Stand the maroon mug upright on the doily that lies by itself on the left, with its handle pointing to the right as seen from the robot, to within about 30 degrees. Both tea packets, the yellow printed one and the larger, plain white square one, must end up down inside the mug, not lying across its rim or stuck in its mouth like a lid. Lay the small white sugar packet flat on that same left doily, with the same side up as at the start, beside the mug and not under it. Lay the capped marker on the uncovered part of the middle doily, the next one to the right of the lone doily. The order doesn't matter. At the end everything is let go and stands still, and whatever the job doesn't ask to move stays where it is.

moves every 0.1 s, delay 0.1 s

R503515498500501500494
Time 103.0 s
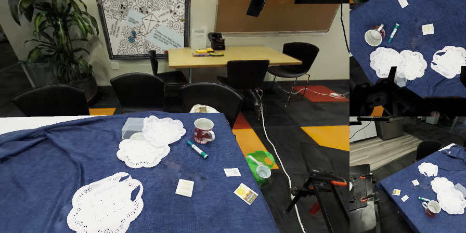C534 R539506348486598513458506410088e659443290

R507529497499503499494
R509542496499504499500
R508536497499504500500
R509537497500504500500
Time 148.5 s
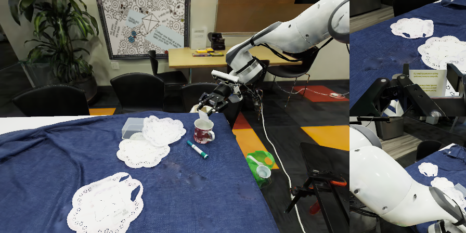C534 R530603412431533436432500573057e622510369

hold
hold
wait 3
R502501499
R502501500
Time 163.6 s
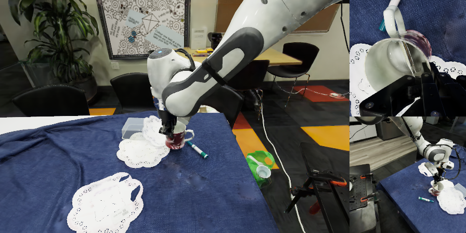C534 R494614385506598517464518409006e582490326

R477484467503471498494
R476485468503471498494
R475486468504471498494
R473487469504471498494
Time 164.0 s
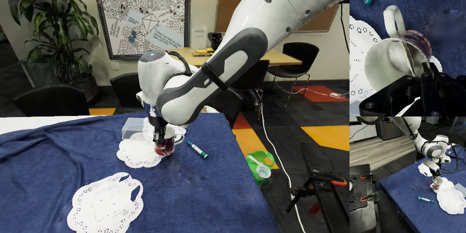C534 R486613374500599517490517402006e581489323

R471489470504470499494
R469492470504470499494
R467495471504470499494
R466499472505471499494
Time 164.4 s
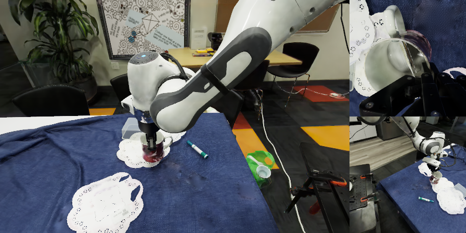C534 R478611364495599517518517403006e580490322

R464502472505471500494
R463504472505471500494
R463505471504471500494
R462505472504471500494
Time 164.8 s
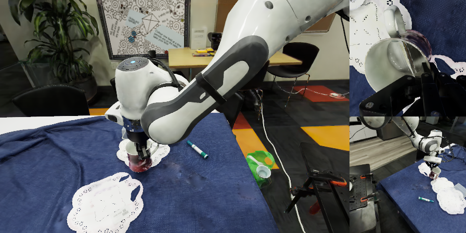C534 R469613354490598515544518412006e578494320

R461505472504471500494
R461506472504471500494
R462507471505471500494
R465509472505472499494
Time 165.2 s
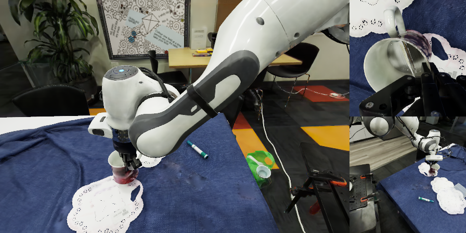C534 R459615344485598511567519428006e575501320

R468510475505474499494
R475509481505479498494
R480510486504483498494
R484510490504485498494
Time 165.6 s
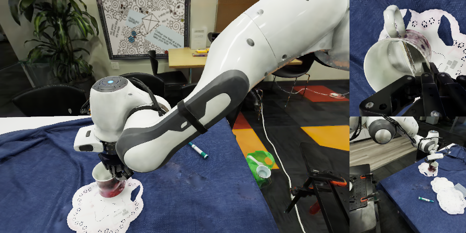C534 R451619337481598508582520446006e572509318

R486509492504487498494
R488507493505489498494
R491506495505492498494
R494505496505494498494
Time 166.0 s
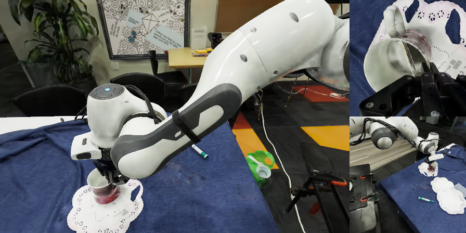C534 R448623335480598506587520455006e571516318

R495505496504495498494
R497505496504495498494
R497504496504496498494
R497502496504497498494
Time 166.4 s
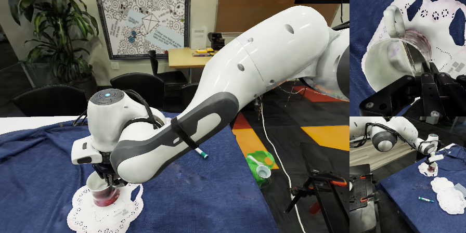C534 R447626335480598505588521458006e571519317

R498500496504497498494
R499500496504497498494
R499500496504497498494
R499500495504498498494
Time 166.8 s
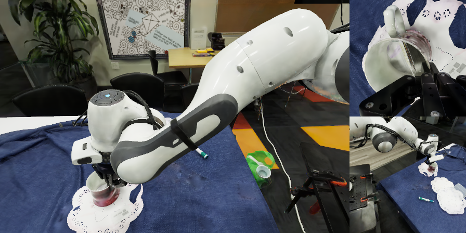C534 R446626335479598505589521459006e570520317

R499500495504498498494
R499499496503499498494
R500499497
hold
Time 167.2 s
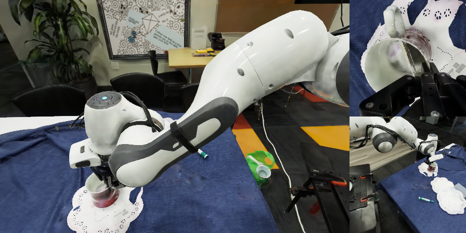C534 R446626334480598507590521462006e570521316

hold
R500499502
R500499502
hold
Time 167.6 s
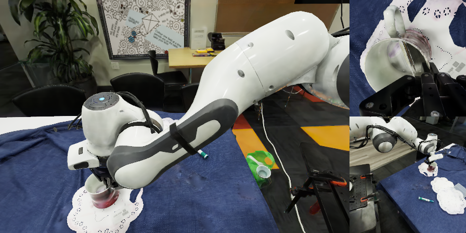C534 R446626333481598508590521461006e570522316

hold
hold
R501499501500499500524
R501499501500499500524
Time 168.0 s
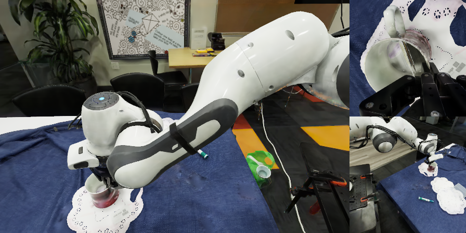C534 R446626333481598508590521461006e570522316

R501500500500499500523
R502501500500499499514
R502502499500499499505
R502502499
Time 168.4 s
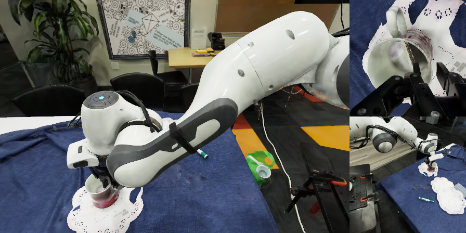C534 R446625334481598508590521461030e570522316

R502502499
R502501499
hold
hold
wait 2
